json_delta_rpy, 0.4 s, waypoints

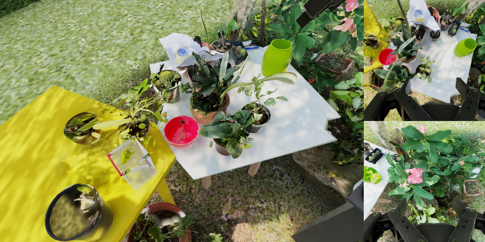R 433 -315 422, 51 6 -86, 10 -100 -1, 88. L 378 375 426, 47 0 -88, 1 -100 0, 88. Camera 153 822 659, 56 -25 -79, -54 -84 -11

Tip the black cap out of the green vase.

{"right": {"position": {"x": 117.9, "y": 166.3, "z": -59.1}, "rotation": {"roll": 0.7, "pitch": -4.3, "yaw": 15.1}}}
